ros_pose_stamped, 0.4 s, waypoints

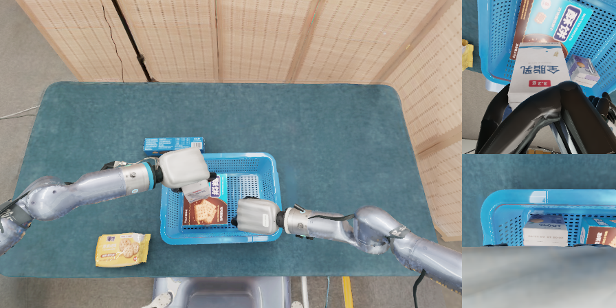R 341 -92 125, 0 -10 -100, -7 99 -10, 80, tips -24 81 131, -33 146 136, -34 78 85, -46 79 69, -62 78 62. L 400 72 221, -32 -13 -94, 37 -93 0, 61, tips 23 88 123, 39 138 134, 37 79 83, 48 81 66, 63 82 57. Camera 230 -16 856, 38 -1 -93, 3 -100 2
right_pose: {position: {x: 0.3409, y: -0.0917, z: 0.1245}, orientation: {x: -0.034, y: 0.998, z: -0.050, w: 0.000}}
right_gripper: {position: 0.0799}
right_thumb: {thumb_x: -0.0242, thumb_y: 0.0812, thumb_z: 0.1305}
right_index: {index_x: -0.0332, index_y: 0.1462, index_z: 0.1359}
right_middle: {middle_x: -0.0344, middle_y: 0.0781, middle_z: 0.0854}
right_ring: {ring_x: -0.0465, ring_y: 0.0789, ring_z: 0.0694}
right_little: {little_x: -0.0619, little_y: 0.0783, little_z: 0.0619}
left_pose: {position: {x: 0.4001, y: 0.0724, z: 0.2214}, orientation: {x: 0.967, y: 0.187, z: -0.171, w: 0.035}}
left_gripper: {position: 0.0607}
left_thumb: {thumb_x: 0.0233, thumb_y: 0.0881, thumb_z: 0.1235}
left_index: {index_x: 0.0392, index_y: 0.1380, index_z: 0.1345}
left_middle: {middle_x: 0.0373, middle_y: 0.0789, middle_z: 0.0831}
left_ring: {ring_x: 0.0476, ring_y: 0.0811, ring_z: 0.0656}
left_little: {little_x: 0.0631, little_y: 0.0817, little_z: 0.0570}

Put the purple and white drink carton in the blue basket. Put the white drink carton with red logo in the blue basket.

right_pose: {position: {x: 0.3178, y: -0.1464, z: 0.1536}, orientation: {x: -0.032, y: 0.998, z: -0.054, w: 0.001}}
right_gripper: {position: 0.0985}
right_thumb: {thumb_x: -0.0252, thumb_y: 0.0770, thumb_z: 0.1334}
right_index: {index_x: -0.0326, index_y: 0.1512, index_z: 0.1351}
left_pose: {position: {x: 0.4040, y: 0.0104, z: 0.2108}, orientation: {x: 0.976, y: 0.134, z: -0.173, w: 0.024}}
left_gripper: {position: 0.0507}
left_thumb: {thumb_x: 0.0234, thumb_y: 0.0878, thumb_z: 0.1238}
left_index: {index_x: 0.0392, index_y: 0.1379, index_z: 0.1345}
